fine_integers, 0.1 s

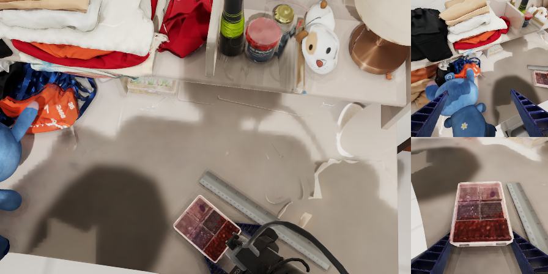R 233 -19 15, 44 69 -57, 84 -54 0, 85. L 247 421 343, 76 -30 -58, -36 -93 2, 103. Camera 150 2 882, 33 5 -94, 14 -99 0
23309,-1936,1459,-21454,-11789,-11161,8458,24672,42108,34325,25981,-4717,13370,10340

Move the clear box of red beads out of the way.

23308,-1876,1458,-21444,-11777,-11165,10340,24672,42108,34325,25981,-4717,13370,10340
